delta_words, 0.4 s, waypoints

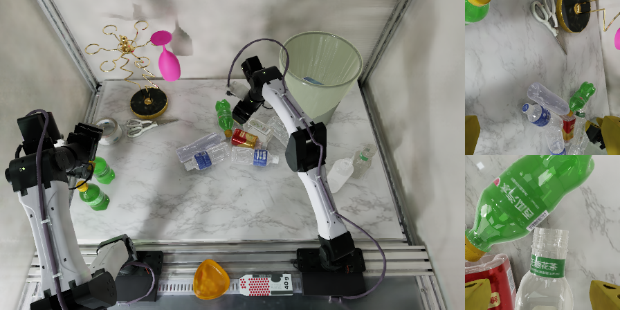R 36 853 677, -30 93 22, 53 -3 84, 65. L -361 649 395, 2 76 65, 31 -62 72, 78. Camera 951, 0 87 50, 100 1 0

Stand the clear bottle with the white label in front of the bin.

R down 18 away 7 cw 3 close 16 L right 0 tipaway 0 open 1
